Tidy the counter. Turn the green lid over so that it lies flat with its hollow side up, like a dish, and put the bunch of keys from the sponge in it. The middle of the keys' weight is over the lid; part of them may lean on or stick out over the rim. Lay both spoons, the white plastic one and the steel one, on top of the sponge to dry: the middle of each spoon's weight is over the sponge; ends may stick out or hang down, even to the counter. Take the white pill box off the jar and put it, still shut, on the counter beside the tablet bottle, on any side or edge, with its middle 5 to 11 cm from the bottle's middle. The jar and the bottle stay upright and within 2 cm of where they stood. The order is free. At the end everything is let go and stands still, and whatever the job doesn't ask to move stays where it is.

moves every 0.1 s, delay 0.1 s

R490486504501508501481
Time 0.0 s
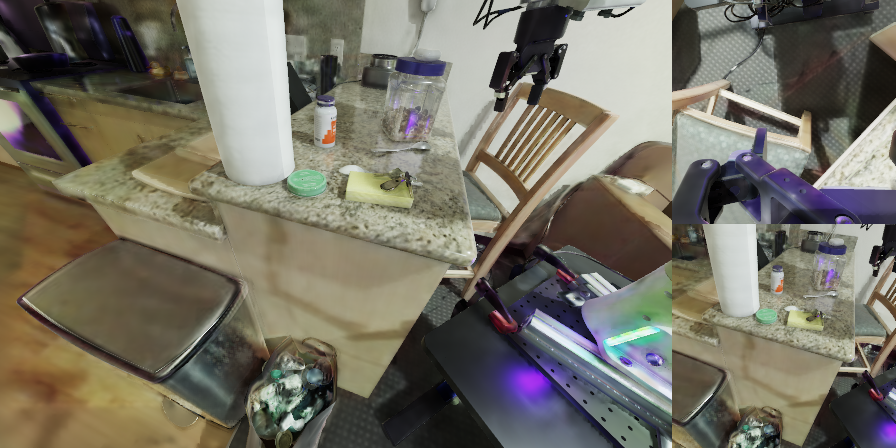C542 R597534384516598490406512467086e637435287

R480473508502516502481
R471460512502523503484
R467452513502526503495
R465451514501528503500
R464453515501529503500
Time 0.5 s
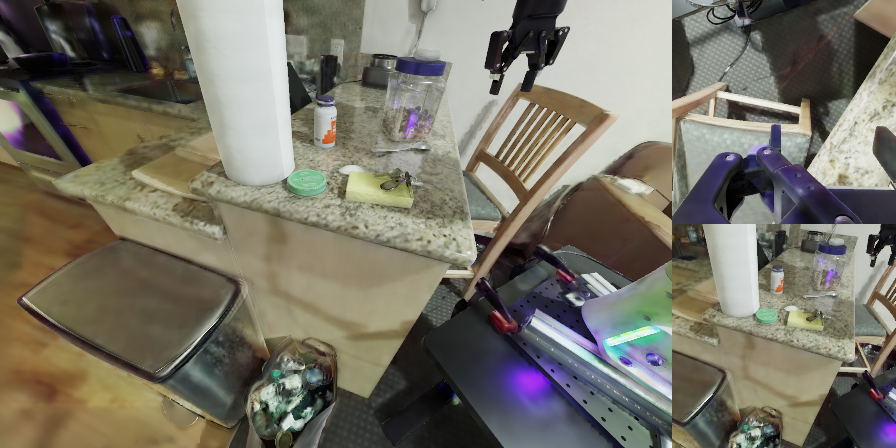C542 R590524387511599492401509487067e636434287

R463457516501529502500
R462460518501529502500
R460465519500529502500
R459468519500529502500
R458472520500529501500
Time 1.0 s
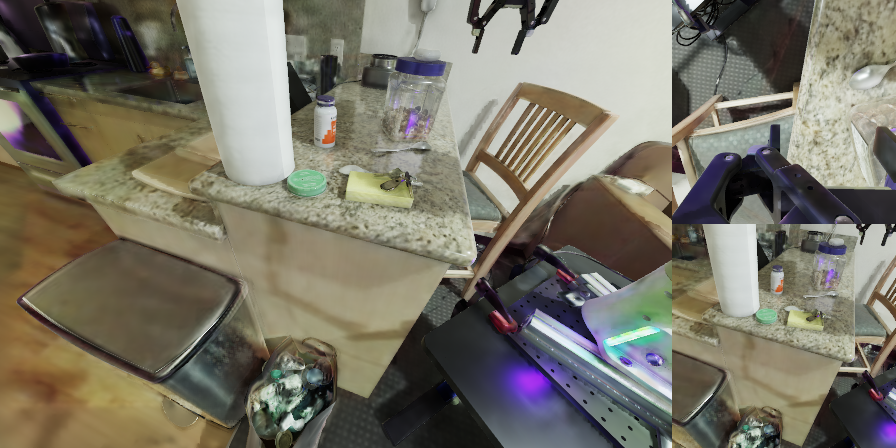C542 R576509392504600495402505521068e633434291

R457475521501528501500
R468483516500521501500
R469486515499520501500
R471489515499520500500
R471489514499519500500
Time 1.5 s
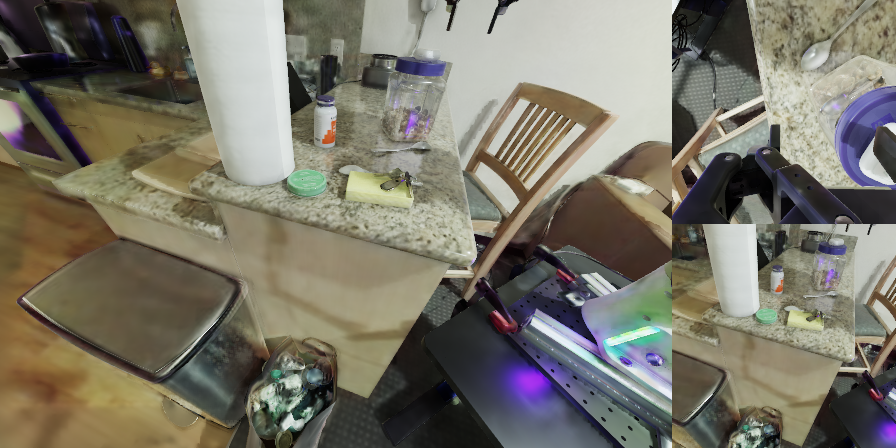C542 R563503398500600498412501548068e629435299

R479491510499514500500
R482493510499512499500
R485494509499511499500
R486495508499510499500
R488495508499509498500
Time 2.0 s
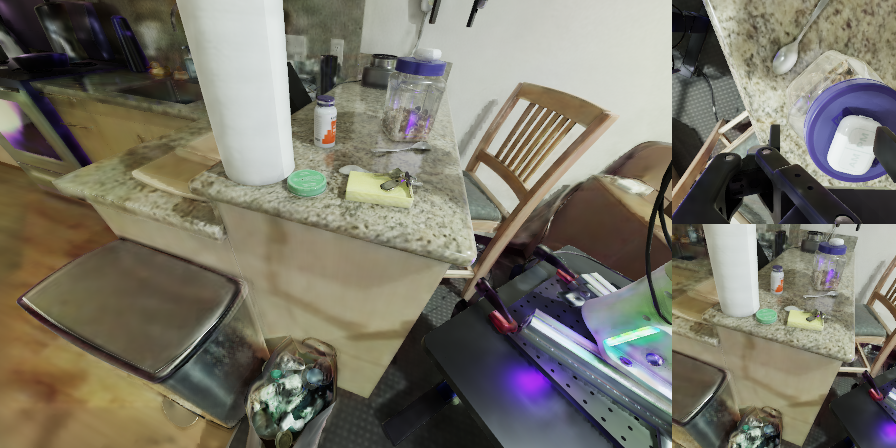C542 R554501402498600499421499561068e625435304

R490496507499508498500
R491496506500507498500
R491496506500507498500
R491496505500507498500
R492496505500506498500
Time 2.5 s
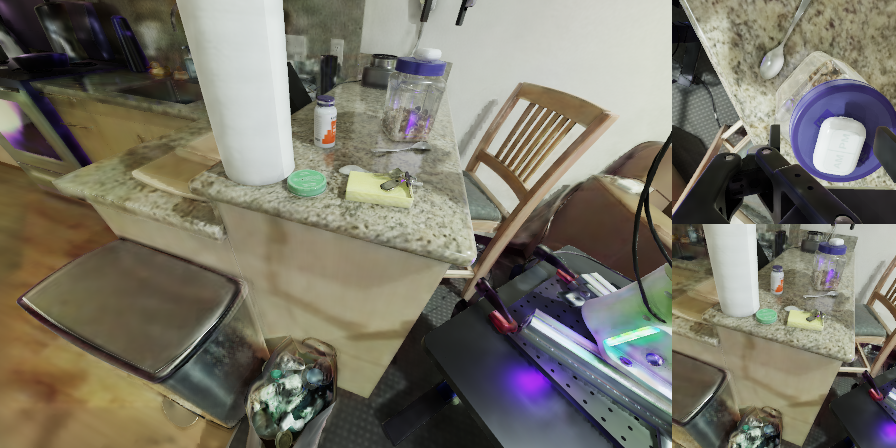C542 R550501404498600500426499567068e624436307

R495497504500504498500
R497497503499503498500
R499497503499503498500
R500497502499502498500
R500497501499502497500
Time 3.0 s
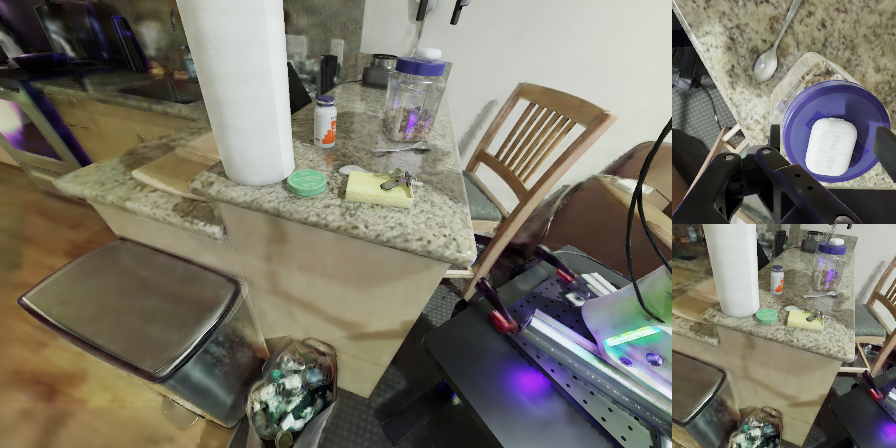C542 R548500405498600500428498569068e623437308

R501497501499502497500
R500497501
hold
hold
hold
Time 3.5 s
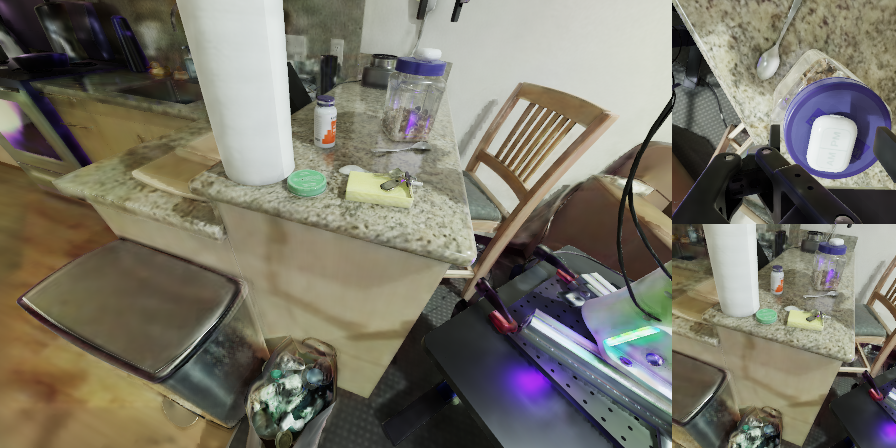C542 R549500405500600500429500570068e622437310

hold
hold
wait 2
R504510510500503500500
R508519521501507500500
R508521523501508501500
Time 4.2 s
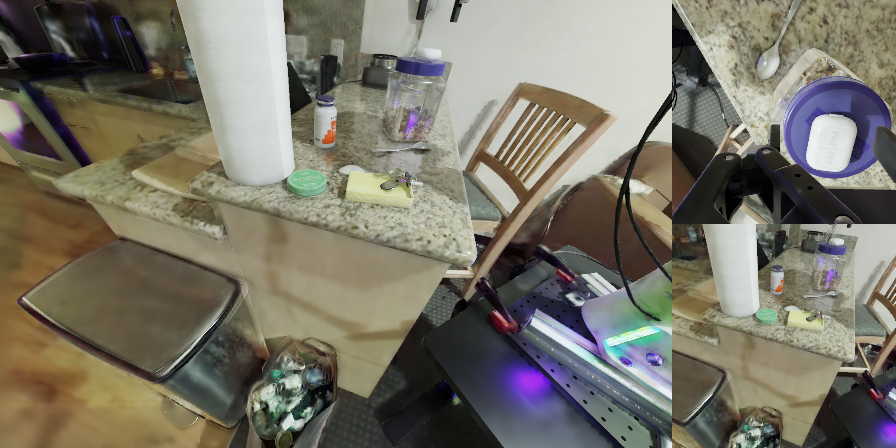C542 R549500406501600499430501571068e621437311

R508528527501508501500
R507532526501508502500
R505531520501506502500
R504530514502504502500
R503523508502502502500
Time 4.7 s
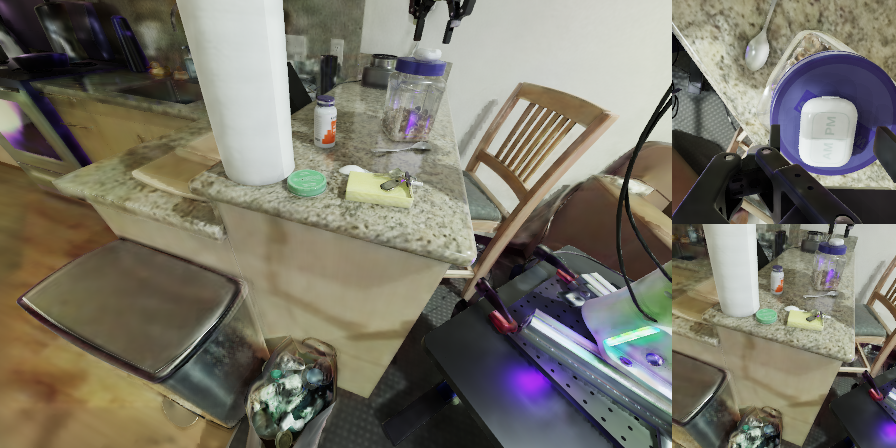C542 R551510413502600498437502577068e620439316

R502518504502501502500
R503512502
R503509502502501502500
R503506502502501502460
R503505502502501502460
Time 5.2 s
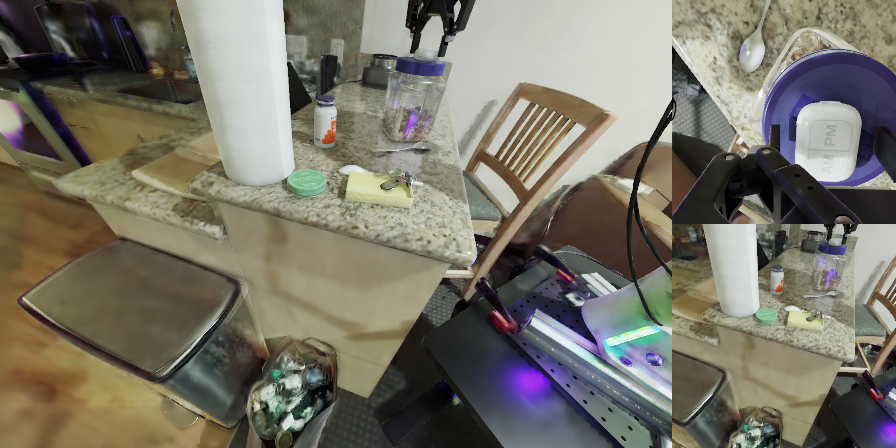C542 R551515414501600498437503578066e620439317

R503504503502501502460
R503504503502501502460
R503503503502501502460
R503504501502501501460
R503504499501500501460
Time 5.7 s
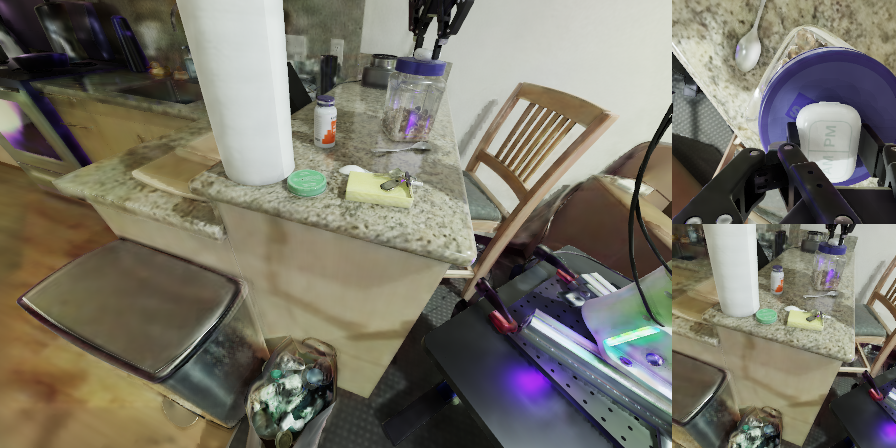C542 R551515415501600499438501578045e620439317

R503504498
R503504498
R503504498
R502504498
R494489497
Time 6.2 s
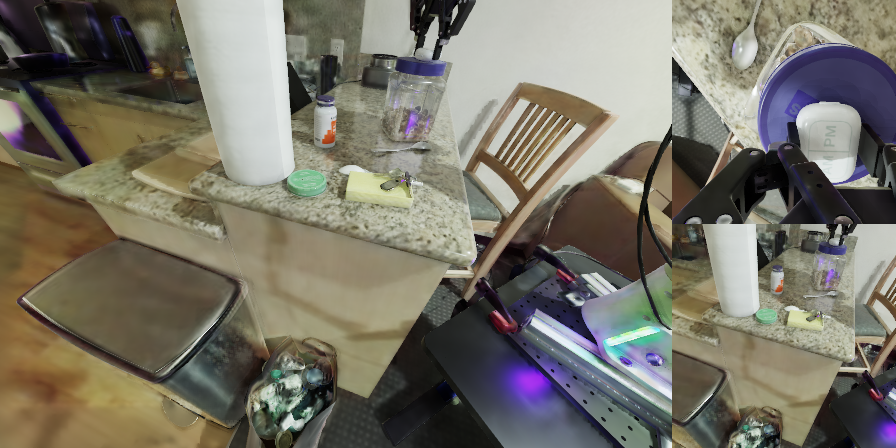C542 R551515415500600501438499579045e620439315

R487474497
R487474497
R487475497
R489480498
R491485499
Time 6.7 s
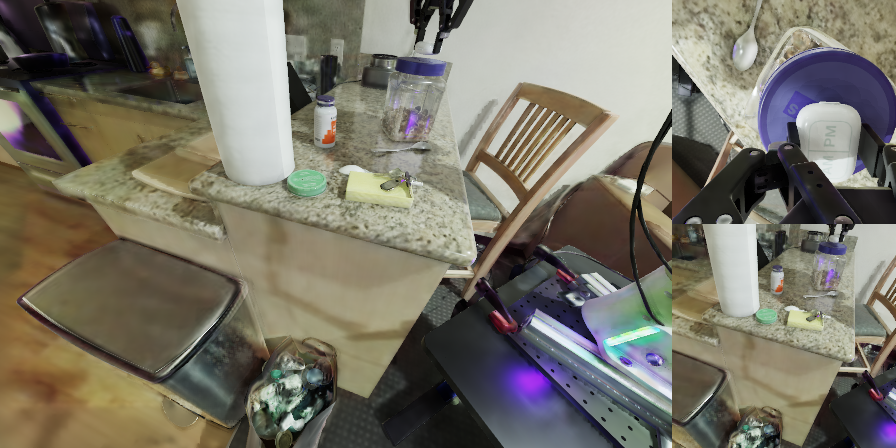C542 R550512414500600501438499578045e620439315

R492488500
R493491503
R495494504
R497497504
R499499502
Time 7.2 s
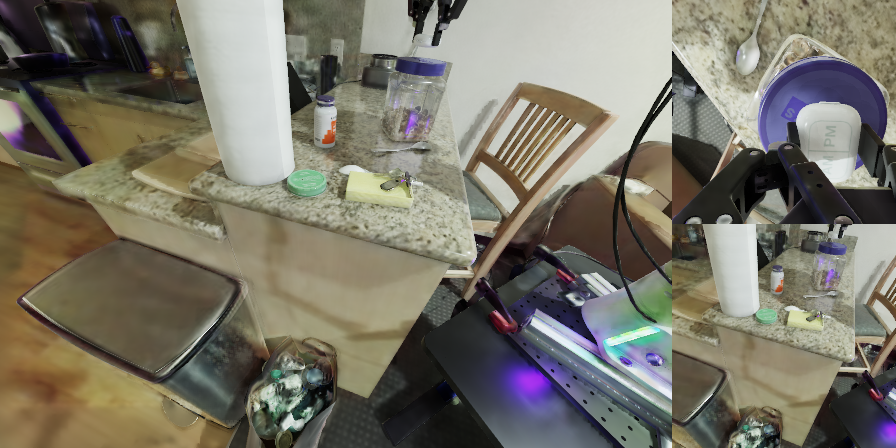C542 R548509414500600499438501578045e619439317

hold
hold
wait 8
R490499488501495500490
R480499478501489500490
R474500472500485500490
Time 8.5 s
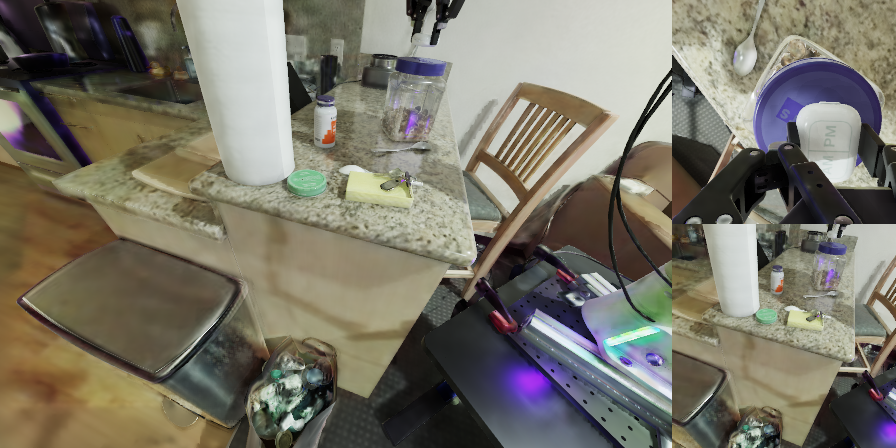C542 R547508413500600499437500578045e619439317

R471501467500481500490
R471502467500479500490
R475502470500480500490
R475504470501479500490
R474507470501477500490
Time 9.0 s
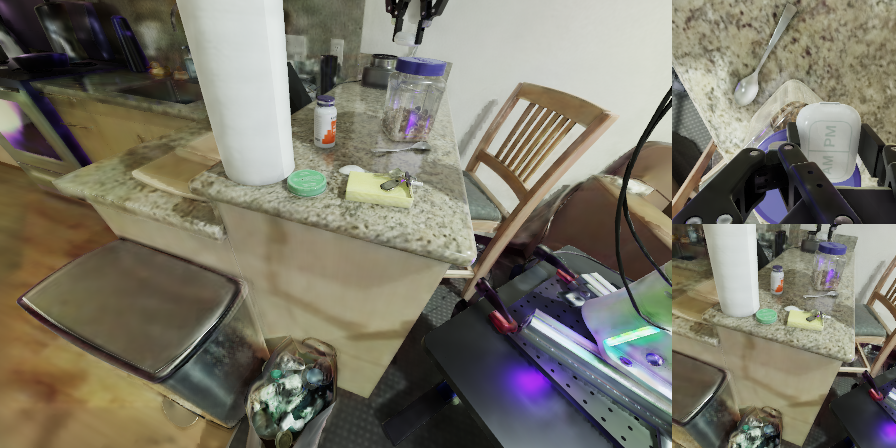C542 R534508402500600499423500564045e617439314

R478507475501480500490
R477512475501478500490
R475516476501477501490
R480515483502480501490
R478521483502479501490
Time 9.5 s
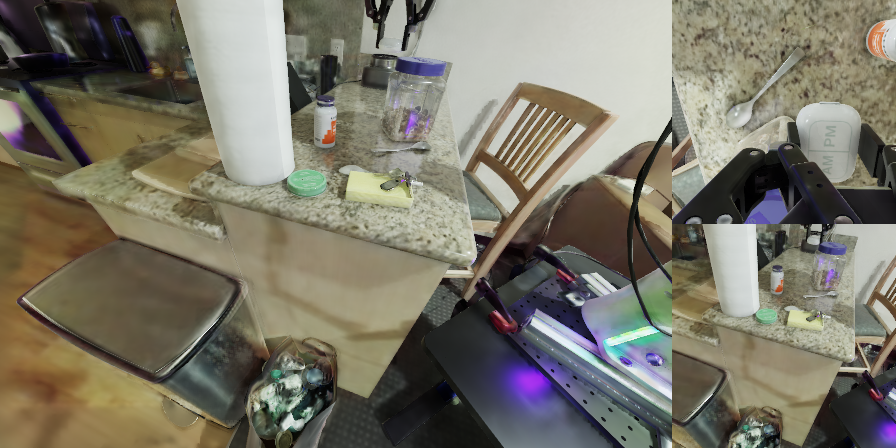C542 R525511390501600498410502544045e615439313

R477526484502477501490
R481523489502480501490
R481530489502479501490
R480534490502477501490
R484531494502480501490
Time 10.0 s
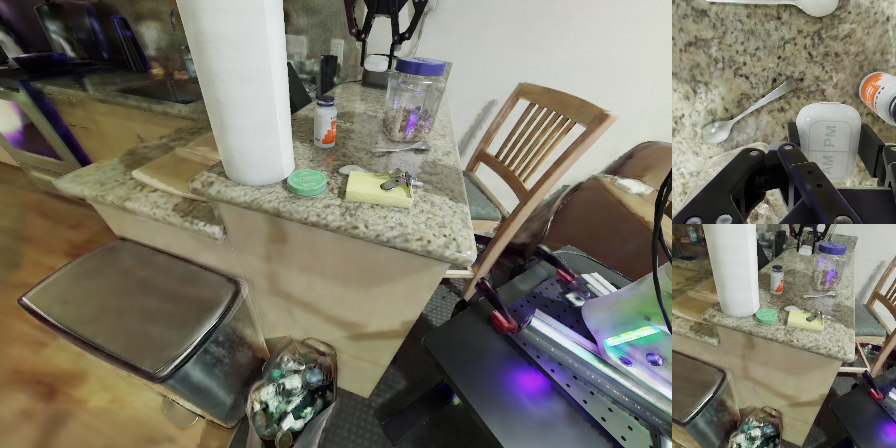C542 R517518382501600498403501523045e614439312

R484536494502479501490
R485540495503478501490
R486538497503479501490
R487543496503479501490
R487545496502478501490
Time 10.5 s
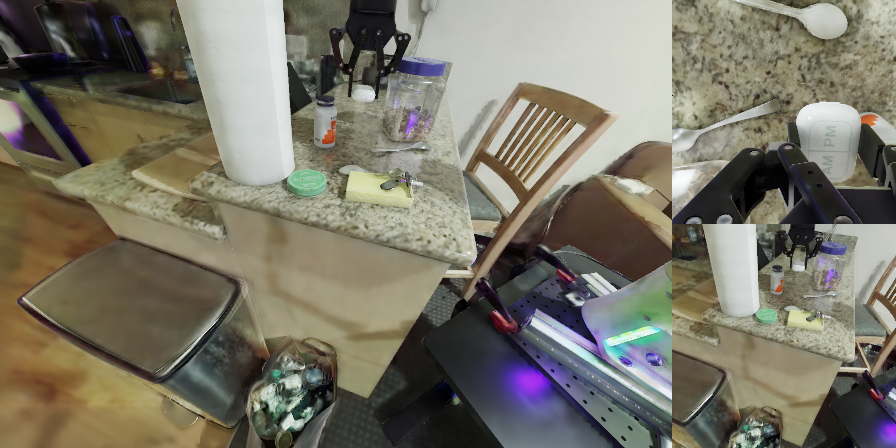C542 R512530377501600498400501501045e611440314

R488543497502479501490
R489544498502480501490
R490541499503482501490
R491538500503484501490
R491532501503486501490
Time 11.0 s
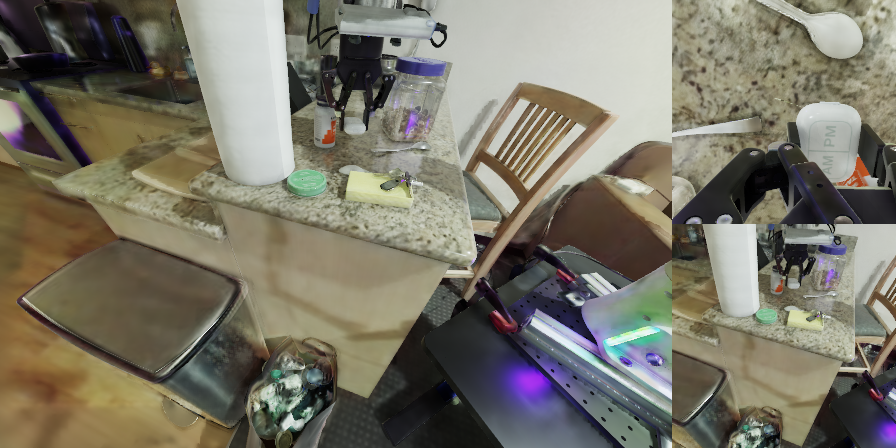C542 R509545374501600498402500481045e608443317

R492526501502488501490
R494521503502490501490
R495518504502492501490
R496516505502494501490
R496515505502494502490
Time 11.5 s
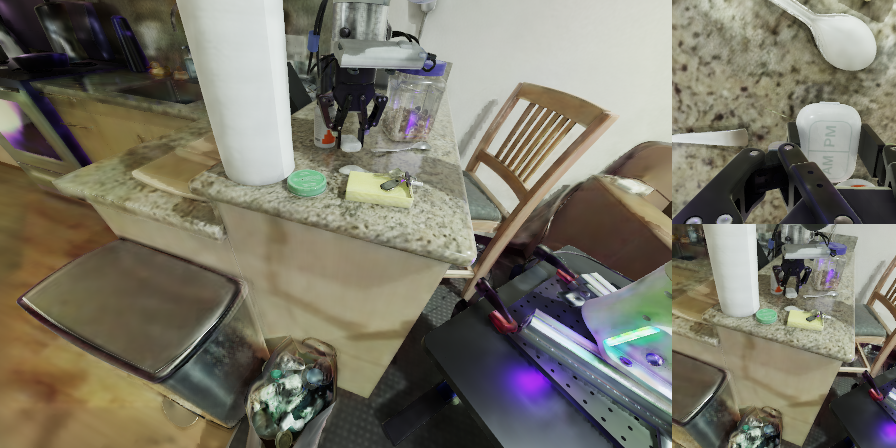C542 R508553372501600498404501473045e605444319

R496512504502495502490
R497511504503495501490
R497511505503495501490
R497510505502495501490
R497509505502496501490
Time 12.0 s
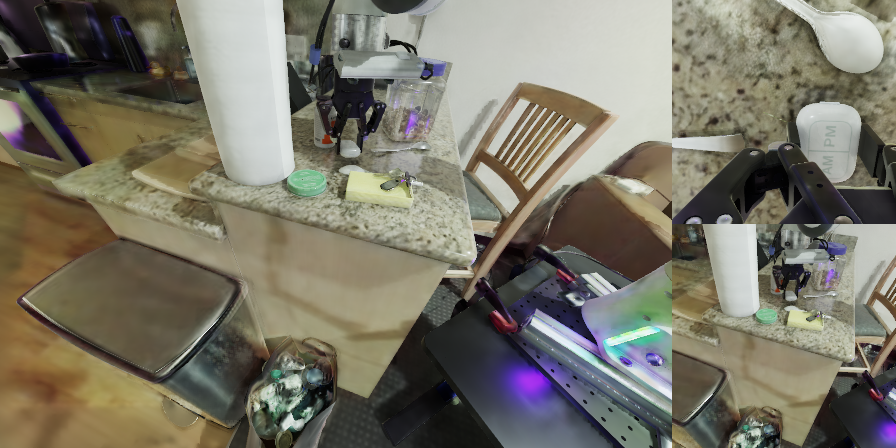C542 R508556372501600498404501472045e605445320

R497508505502496501490
R497507505502496502490
R497506505502496502514
R497506505502496501513
R497505505502496501513
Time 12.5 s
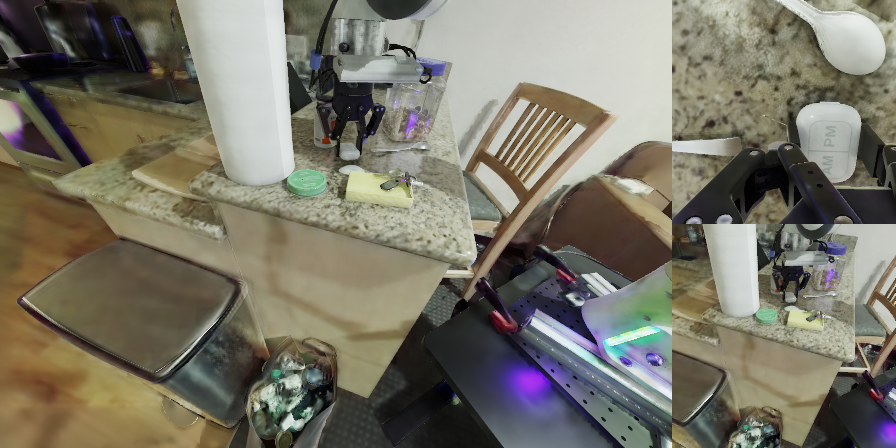C542 R507557372501600498404500472048e604445321

R497505505502496501507
R498505504502496501500
R499504503501497501500
R500502502
hold
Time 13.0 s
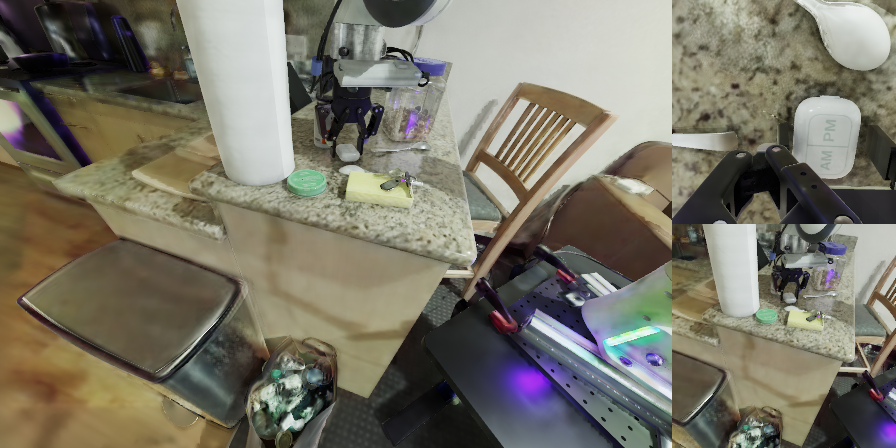C542 R507559373500600499405500469058e604446321

hold
hold
hold
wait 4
R500480493505497501528
R500462486509493503528
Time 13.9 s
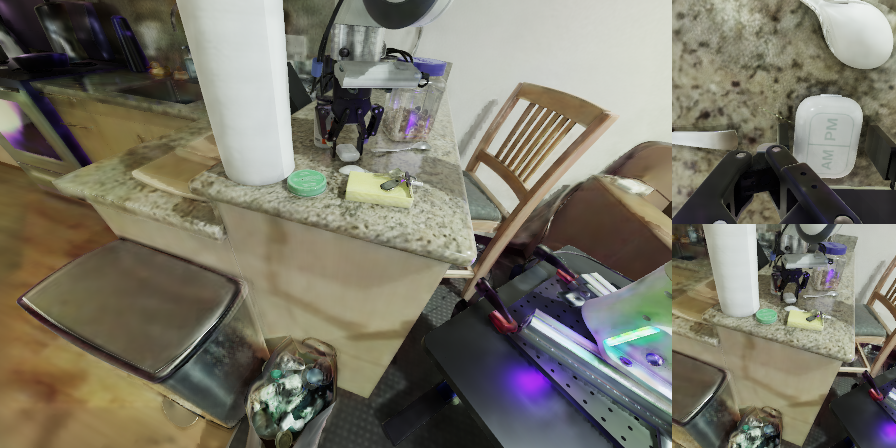C542 R507559374500600500405500468059e605445320

R501461471515488505526
R503467457518486507516
R506479448520484508507
R508488446520484509500
R507492450520485510500
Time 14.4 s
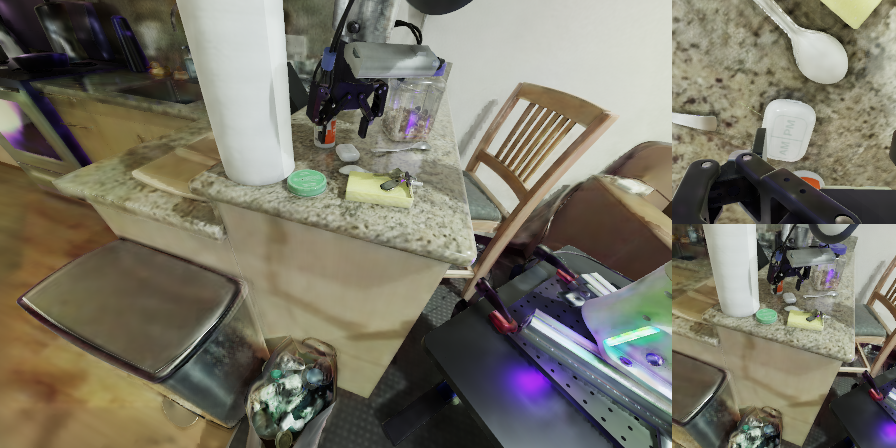C542 R503548364490598517412499452086e611440309

R504492454520486512500
R499492457519486513500
R495492459518486514500
R491493464516487514500
R488493470513489513500
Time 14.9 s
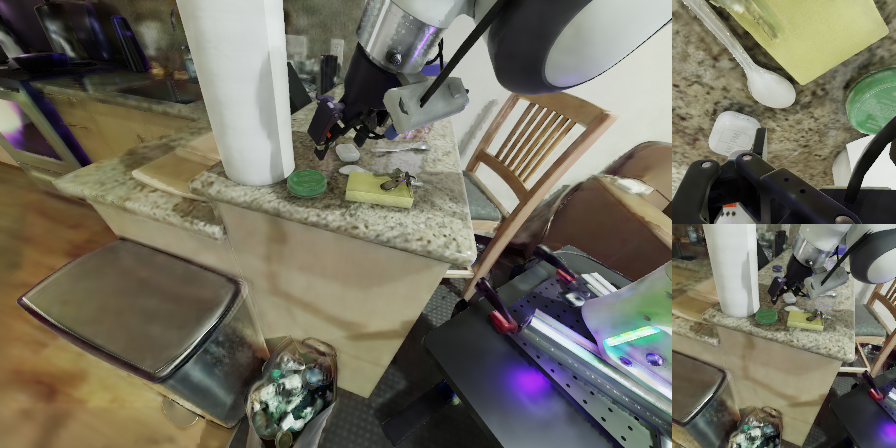C542 R500546348469588536426501433086e618436297

R489494478510492512500
R488494486507494510500
R487495491505496509500
R487495494503497508500
R485495495502498507500
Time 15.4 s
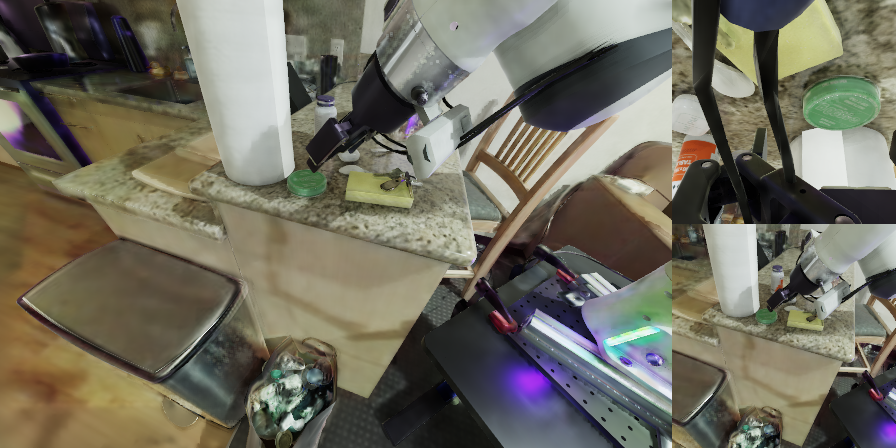C542 R496545340454578542435502424086e619436295

R483495496502498507500
R481495496501498507500
R481496495501498507500
R482496496500499506500
R484497497499500505500
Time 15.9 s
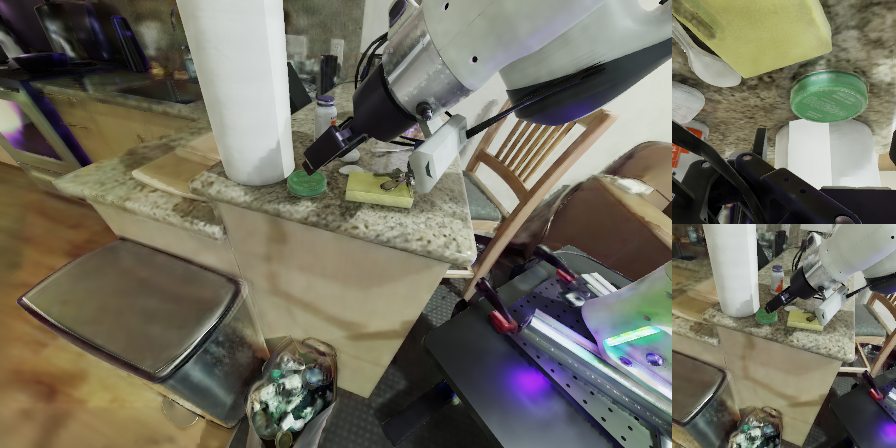C542 R494545338448573543439503421086e618436296

R487496499498501504500
R489496500498502503500
R490496501498502503500
R490496501498502503500
R492497501498501502500
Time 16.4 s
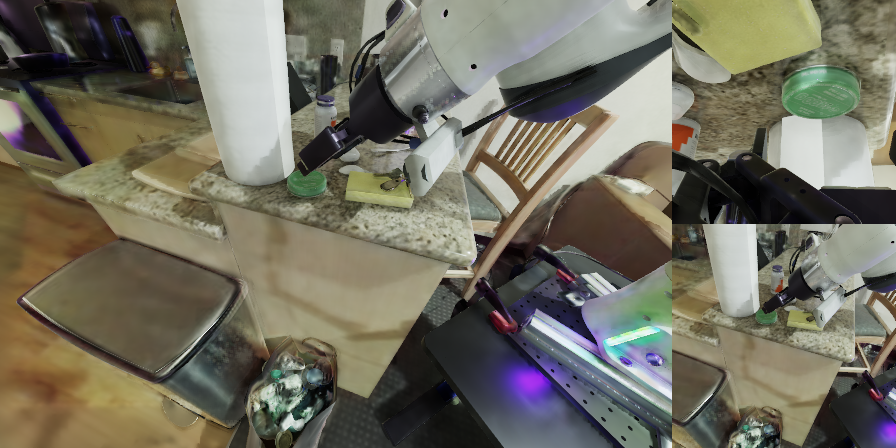C542 R492545337446572543440502420086e617436297

R494499501
R497500501
hold
hold
hold
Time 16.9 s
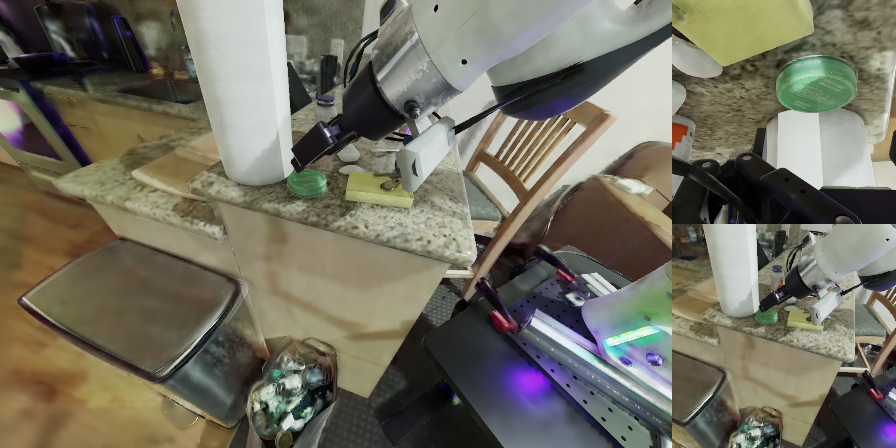C542 R490544338445572542439500421086e616437299

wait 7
R496512505
R490524511
R485536517
R483538518
R483536515
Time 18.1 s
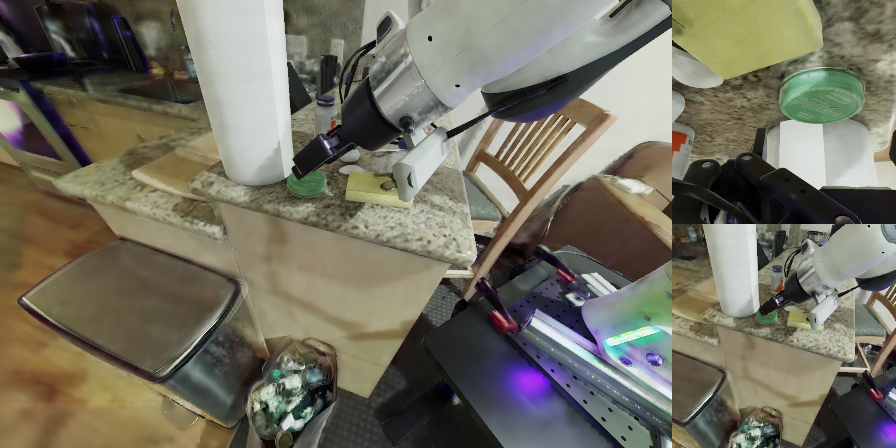C542 R490549340445572542440501420086e614438303

R486528510
R489521507
R491513505
R493508504
R494505503502501501460
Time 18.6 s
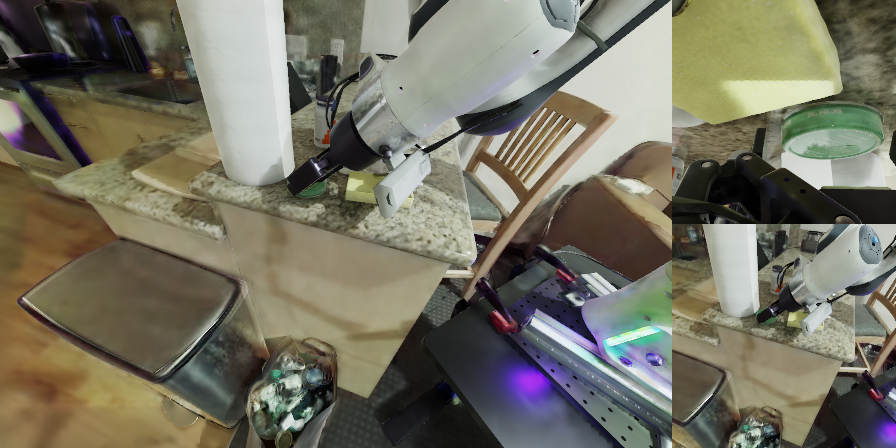C542 R487558342445573541440499420086e608441312

R495504503502501501460
R496503503502501501460
R496503502502501500460
R496503502502501500460
R496503501501501500460
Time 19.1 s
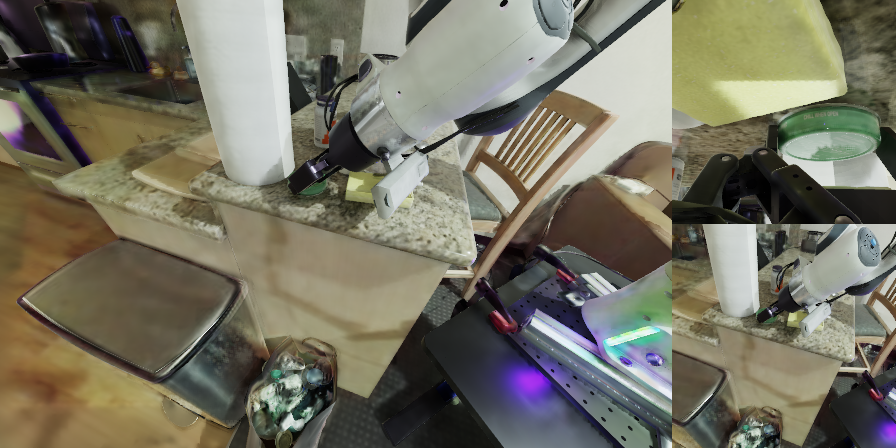C542 R486558343445572542439499421071e607442313

R497503500501501500460
R499504500
R501504500
R502504500
R502504500
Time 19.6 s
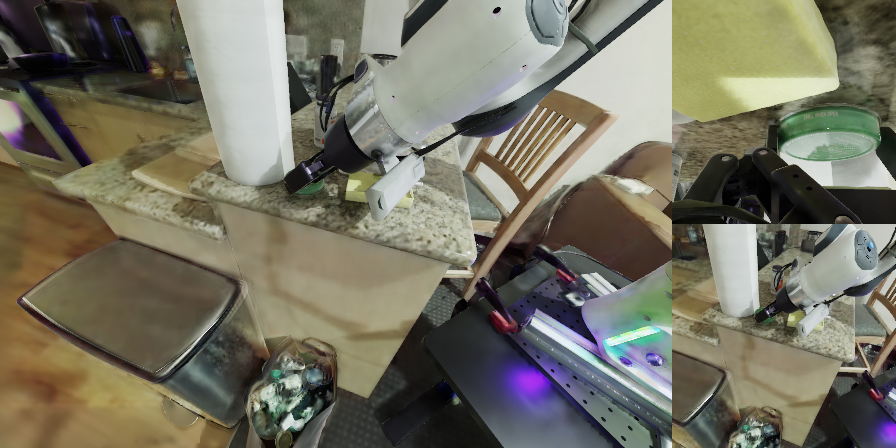C542 R485558343445571543438500421071e607442313

R507481499504500506490
R511458498509500512490
R511459498509500511490
R512462497507500508490
R512472497505501504490
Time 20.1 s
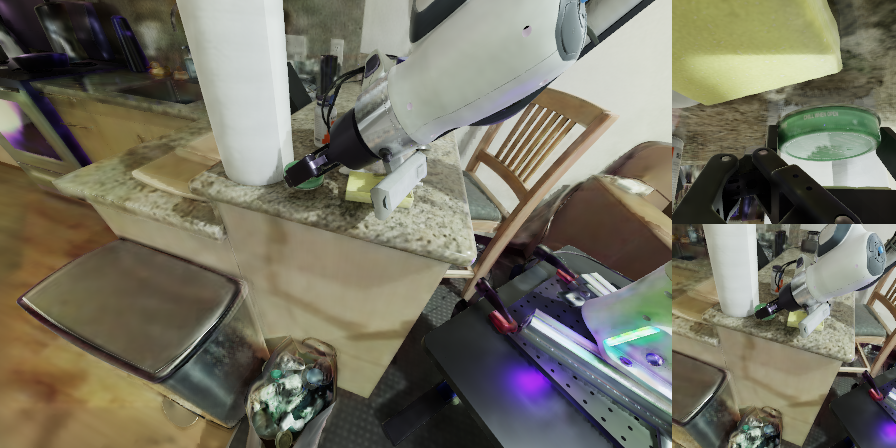C542 R485553343439565545439499421071e608441310

R511481497504501502490
R509487498
R508489498
R507490498
R505491499
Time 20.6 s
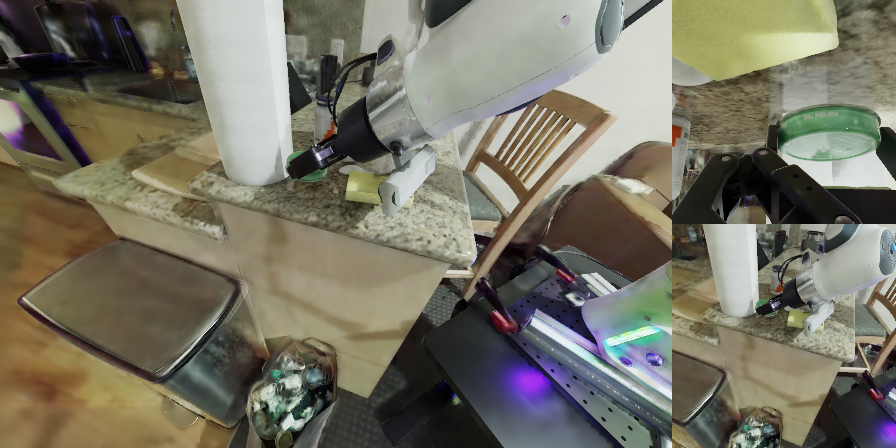C542 R487549342438562547439500421071e611439305

R504494501
R502497502
R501501502
R499503502
R499503501
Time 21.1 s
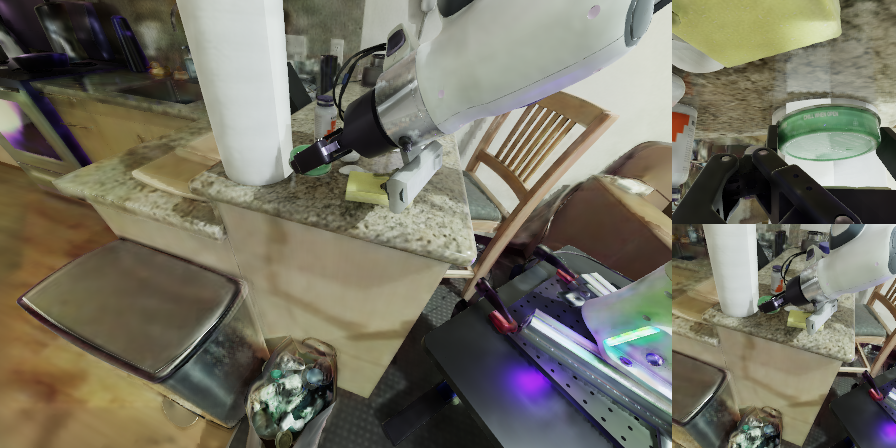C542 R488547342438561549439501421071e613438302

R498503500
R497503499
R497503499
R497502499
R498502500
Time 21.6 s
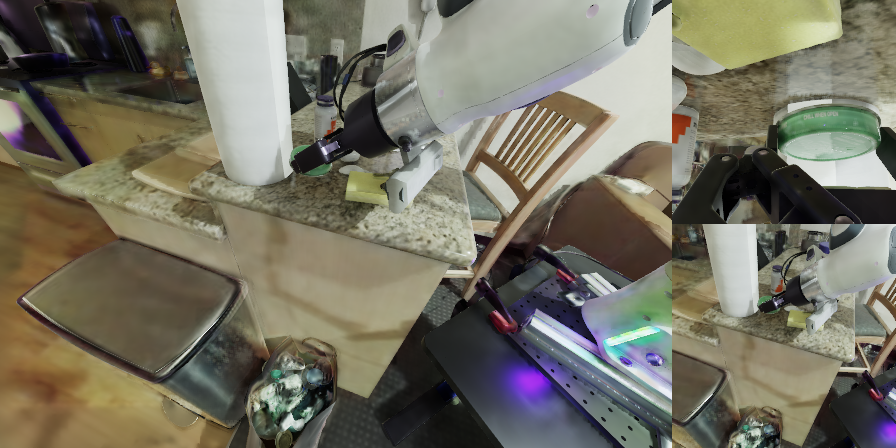C542 R488547342438561549438500421071e613438302

R498502500
R497501500
R497500500
R497499501
R498498501
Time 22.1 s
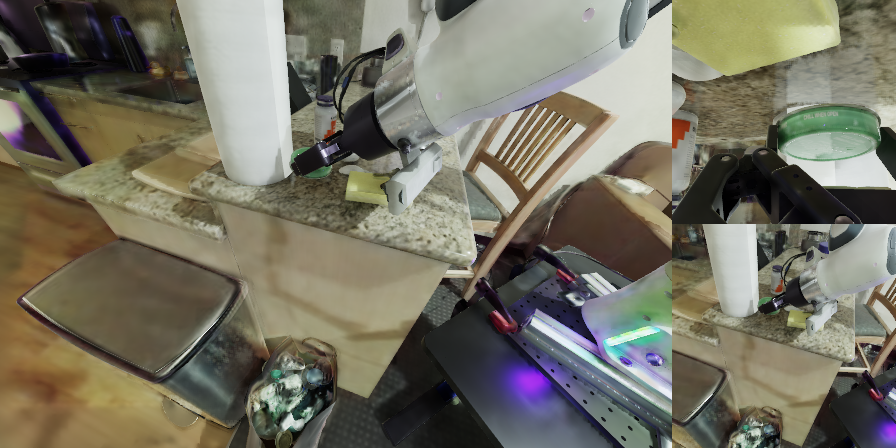C542 R488548342438562549438500421071e613438303

R498499500
hold
hold
hold
hold
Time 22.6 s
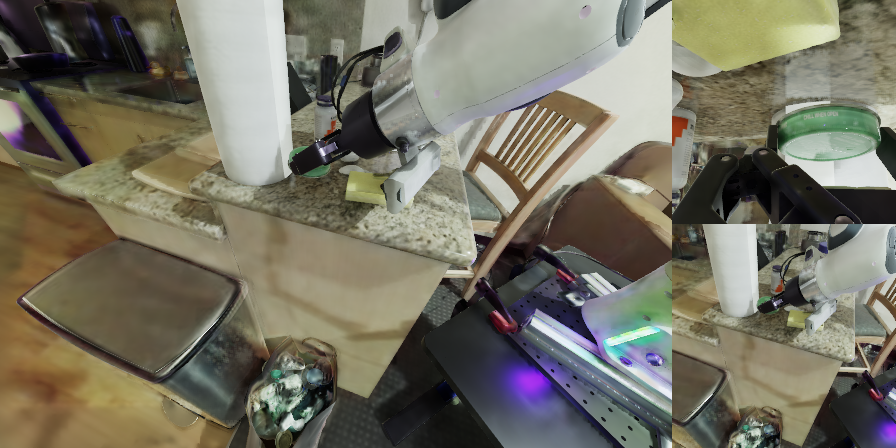C542 R488547342438562549439500421071e613438303

R514496506500505501490
R528493512501511502490
R536490516502513502490
R547487519503517503490
R553483520504519503490
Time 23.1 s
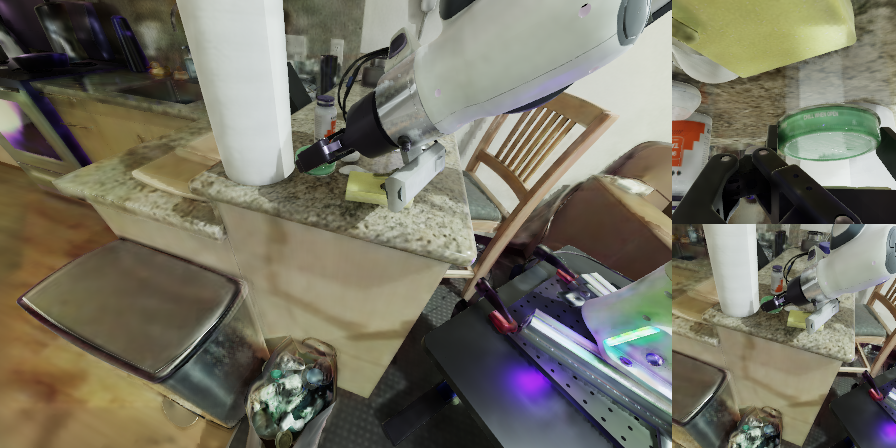C542 R491547345441562552433500425071e614437301

R553482519504518504490
R556481519505519504490
R558480520506520504490
R555482519505519504490
R556481519505519504490
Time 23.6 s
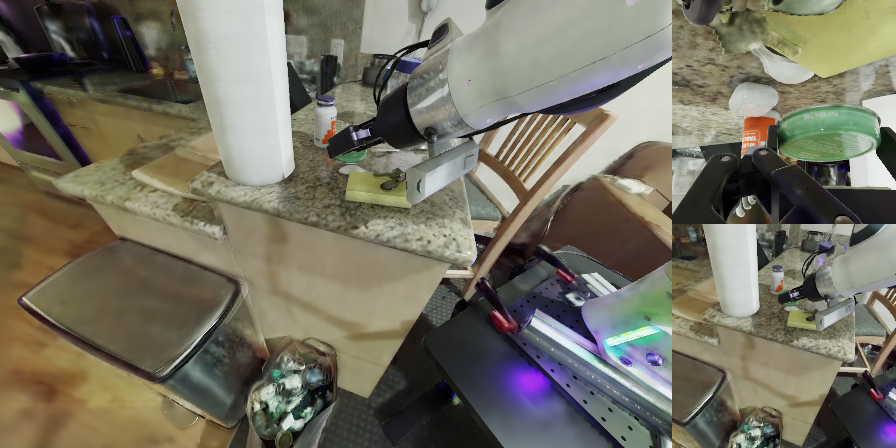C542 R506544352452559565420500440071e622435290

R556481520506519504490
R553482519506517503490
R554482518506517502490
R555481518506518502490
R551482517506516502490
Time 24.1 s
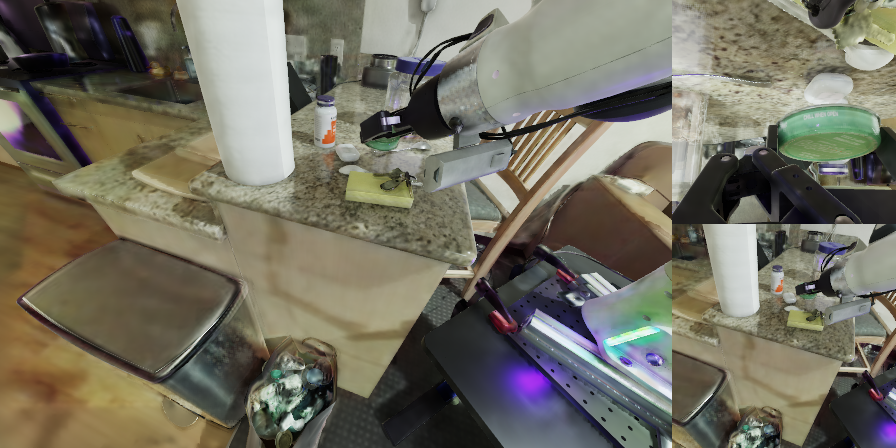C542 R521540359466556576409500459071e629436279

R538485510511499484490
R526489504516482465490
R517492501519471451490
R512494500521465444490
R510495500521463440490
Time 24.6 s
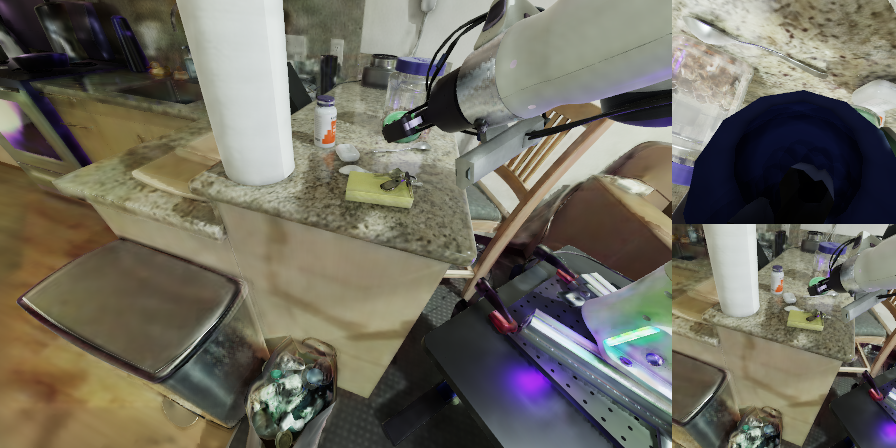C542 R530537362474553581420535451071e634437273

R509495499521462439490
R508495499521461438490
R507496499522460437490
R507496499522459436490
R507497499522459435490
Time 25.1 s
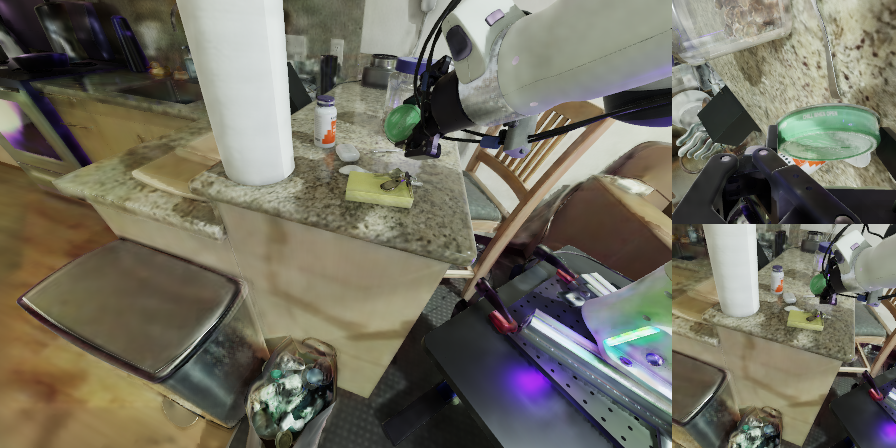C542 R531536362474553581496583444071e635437274

R507497499522459434490
R507498499522459434490
R507498499522459433490
R506499499522458433490
R506499499522458433490
